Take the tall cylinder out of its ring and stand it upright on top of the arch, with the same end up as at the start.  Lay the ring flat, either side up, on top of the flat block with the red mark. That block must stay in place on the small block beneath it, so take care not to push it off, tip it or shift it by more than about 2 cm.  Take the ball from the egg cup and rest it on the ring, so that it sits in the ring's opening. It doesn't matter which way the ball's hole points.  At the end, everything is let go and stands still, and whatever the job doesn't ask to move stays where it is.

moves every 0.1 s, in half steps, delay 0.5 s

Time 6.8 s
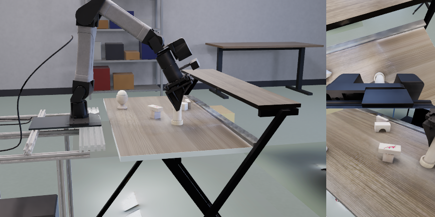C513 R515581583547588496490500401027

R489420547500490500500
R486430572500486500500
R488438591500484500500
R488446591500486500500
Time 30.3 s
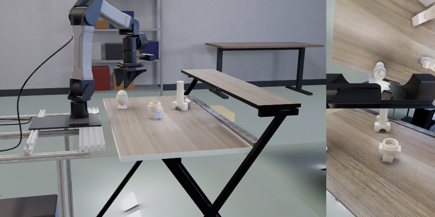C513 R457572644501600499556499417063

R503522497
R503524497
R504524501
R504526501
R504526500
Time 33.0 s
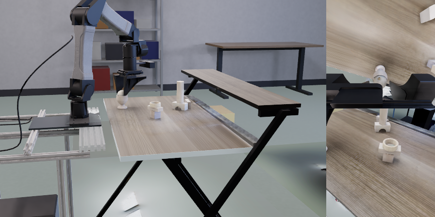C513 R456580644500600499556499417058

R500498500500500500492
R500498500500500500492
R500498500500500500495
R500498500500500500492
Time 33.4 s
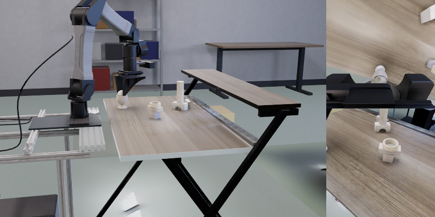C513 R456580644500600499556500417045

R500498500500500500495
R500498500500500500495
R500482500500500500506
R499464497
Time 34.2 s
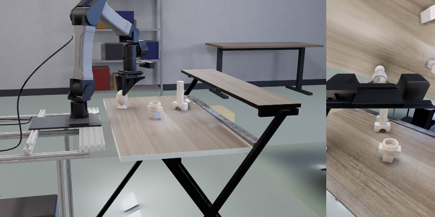C513 R456580644500600500556500417037

R529444445
R532456437
R536462437497494503500
R549462431
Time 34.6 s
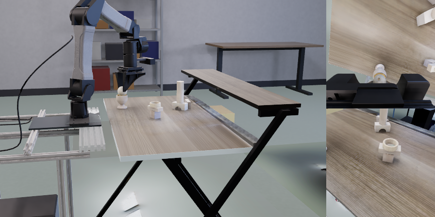C513 R458574645501600500556500417037

R539464446
R539470446501494498500
R542474443500492500500
R552474434500494500500
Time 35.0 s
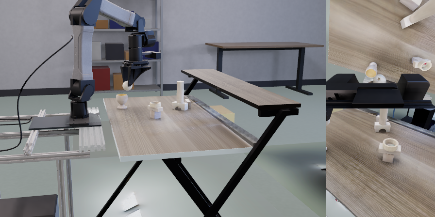C513 R464569637500600500554500416037

R543476446
R540488449499492502500
R543496446497492503500
R550500440497492503500
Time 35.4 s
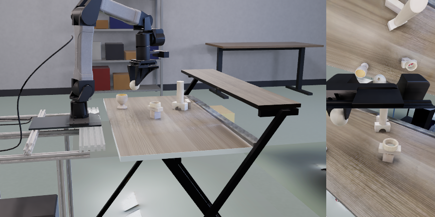C513 R472567628500600500554500416037

R543498448499494504500
R539502459499494502500
R536506466499492502500
R535508468
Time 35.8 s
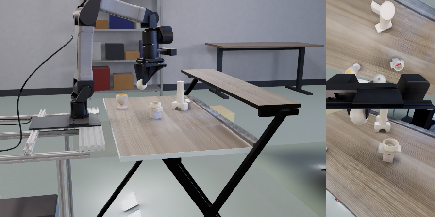C513 R480565619502600501554499416037

R536508473
R533504480
R530506488
R526510493
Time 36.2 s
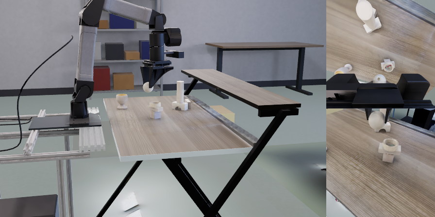C513 R486566610501600500554499416037

R525514496
R522516498
R518520496
R514520497
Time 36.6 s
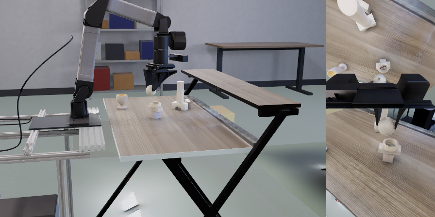C513 R489568606498600499556500417037

R508518496
R503516497
R501514496
R501512496
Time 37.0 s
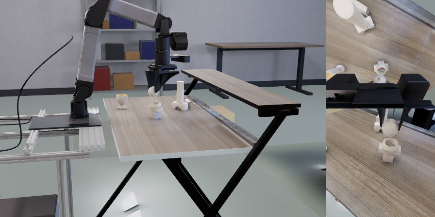C513 R491569605500600499557500418037

R500512496
R499510497
R498506499
hold
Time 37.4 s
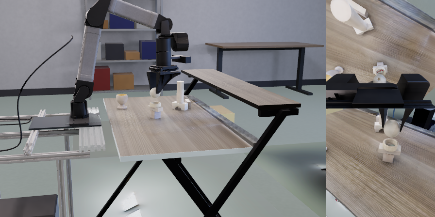C513 R493570605501600500557499418037

hold
hold
hold
R502508501
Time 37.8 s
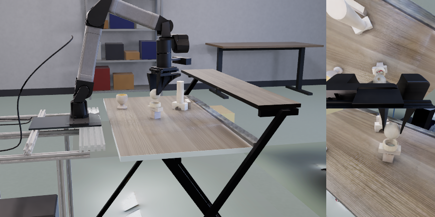C513 R493571604500600500556500417037

R502514501
R502516501
R504516501
R506516502
R504514501
R504512501
R504510501
R504506501
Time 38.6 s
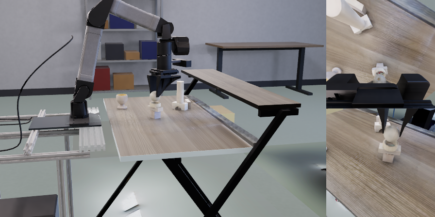C513 R493573604499600499556500417037

R502504501
hold
hold
R502500501500500500526
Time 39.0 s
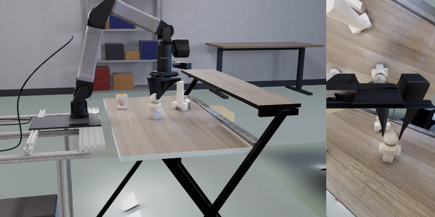C513 R493576604500600499556500417037

R500500500500500500526
R500500500500500500517
hold
hold
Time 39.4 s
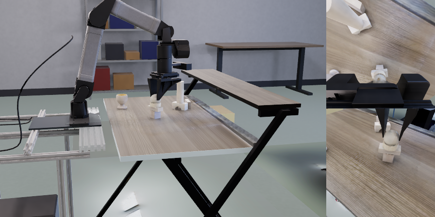C513 R493576604500600499556500417037

hold
hold
R500482500501500498500
R500464500501500496500
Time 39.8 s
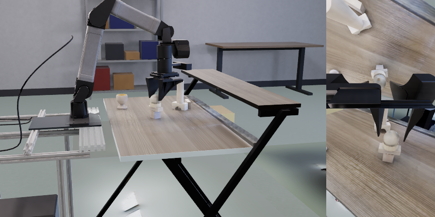C513 R493576604500600499556500417063

R495436496505500493500
R490408492505500491500
R485400488507500488500
R477404487509500488500
R475432493507500494500
R477454498
R484468503
R490470505
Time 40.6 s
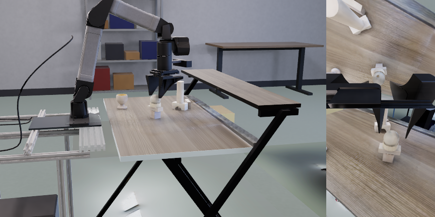C513 R493572604502600500556499417063

R492470505
R492470505
R494474504
R494480504
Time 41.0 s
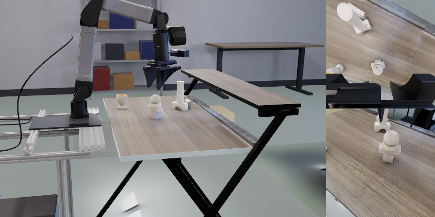C513 R492565602505600501556498417063

R495490502
hold
hold
hold
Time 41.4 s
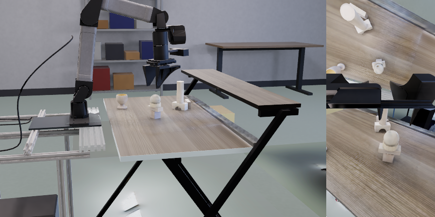C513 R491563602505600502556499417063

hold
hold
hold
hold
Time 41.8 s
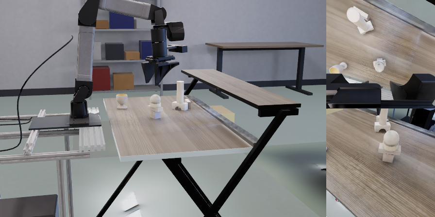C513 R490561602506600503556499417063

hold
hold
hold
hold
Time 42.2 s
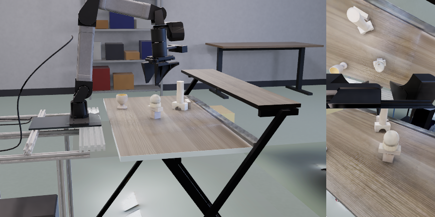C513 R490561602506600503556499417063

hold
hold
hold
hold
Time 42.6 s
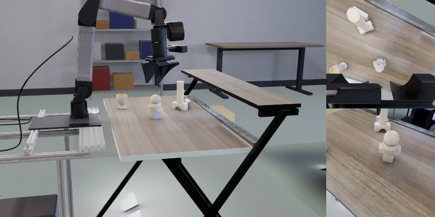C513 R490561602506600503556499417063

done
